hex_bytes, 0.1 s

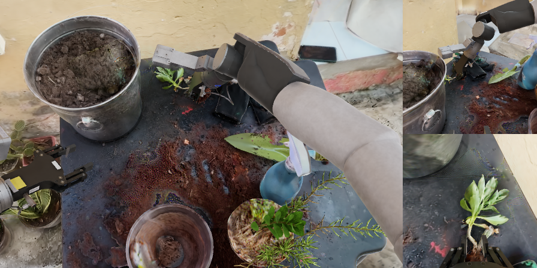R -32 832 553, -37 87 33, 31 -21 93, 22. L -240 656 274, 63 48 61, 69 0 -72, 48. Camera 860, 0 89 45, 100 0 0

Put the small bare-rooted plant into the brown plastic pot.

800800800800800800BE680080080080080080050A
